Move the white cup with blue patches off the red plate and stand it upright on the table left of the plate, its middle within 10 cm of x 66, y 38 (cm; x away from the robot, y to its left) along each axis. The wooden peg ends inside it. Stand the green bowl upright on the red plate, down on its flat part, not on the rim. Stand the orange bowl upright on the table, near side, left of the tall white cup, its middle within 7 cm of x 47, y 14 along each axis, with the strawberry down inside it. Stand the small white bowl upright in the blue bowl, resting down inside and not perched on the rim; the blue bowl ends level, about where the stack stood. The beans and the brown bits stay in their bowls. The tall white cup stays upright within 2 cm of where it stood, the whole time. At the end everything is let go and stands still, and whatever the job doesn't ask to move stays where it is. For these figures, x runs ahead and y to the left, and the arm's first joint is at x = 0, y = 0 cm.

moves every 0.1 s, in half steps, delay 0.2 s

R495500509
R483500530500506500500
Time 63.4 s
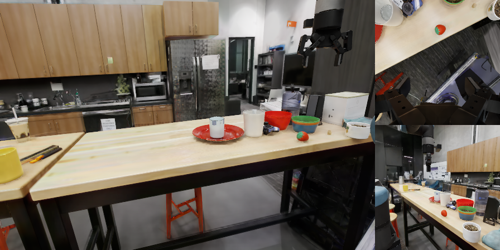C517 R615504411499600499597501476085

R463500558500512500500
R437506590500518500500
R410518613499520498500
R384536628499524498500
R359558631499528498500
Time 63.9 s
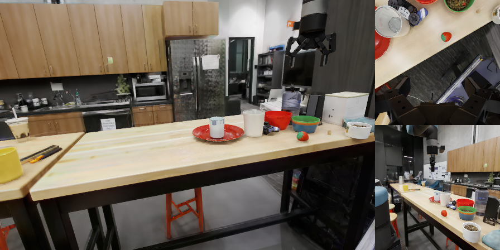C517 R604505426499600499594501466085

R338580627500530500500
R319602614499530498500
R312618595499528498500
R313630573499528498500
R329630548500524500500
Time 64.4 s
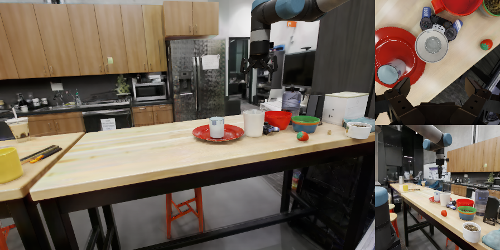C517 R567523454500600500584500446085

R352620527500522500500
R387598511500516500500
R429566503499510498500
R469532499
R493510499
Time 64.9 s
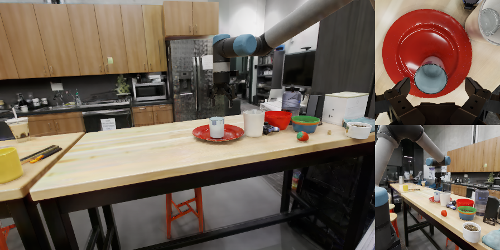C517 R536547461500600500575501433085

R499504498
R501504497
R501506497
R501506497
R501504497
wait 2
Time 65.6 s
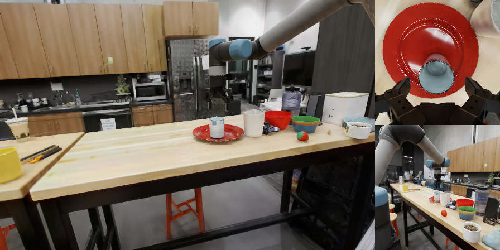C517 R535548461500600500574500433085

R495532498
R487590495
R485612491
R492574493
R498522496
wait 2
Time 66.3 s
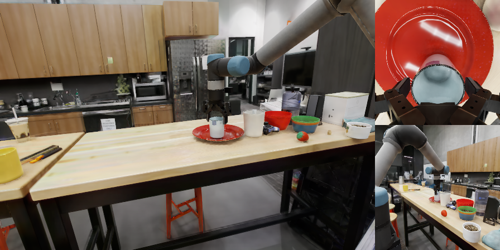C517 R533563460500600500574500433085

hold
R500502500500500500460
R500502500500500500460
R500502500500500500460
R500500500500500500460
R500494500500500500460
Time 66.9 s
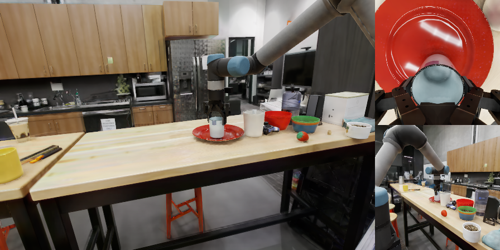C517 R533563460500600500574500433070

R500488500500500500460
R500476500
R498464501
R499462503
R497460503
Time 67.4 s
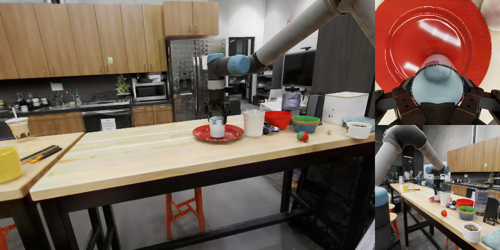C517 R533561459501600499574499433070

R497458503
R498458505
R498470505
R498480505
R497486503
